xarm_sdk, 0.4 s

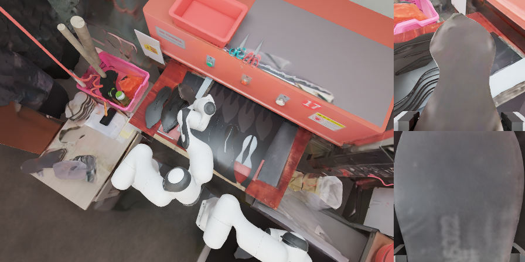R -46 -690 3, 0 0 -100, -65 -76 0, 75. L 516 188 354, 22 45 -86, 90 -44 0, 78. Camera 125 -51 1540, 20 11 -97, 50 -87 0
right.set_servo_cartesian([-45.6, -689.5, 3.3, -180.0, 0.0, -40.6])
right.set_gripper_position(822)
left.set_servo_cartesian([515.6, 188.4, 353.9, -179.9, -30.2, 63.9])
left.set_gripper_position(850)

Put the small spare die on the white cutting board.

right.set_servo_cartesian([-47.1, -686.0, 1.3, -180.0, 0.1, -40.0])
left.set_servo_cartesian([535.7, 133.8, 355.2, -177.7, -33.2, 61.0])
left.set_gripper_position(407)
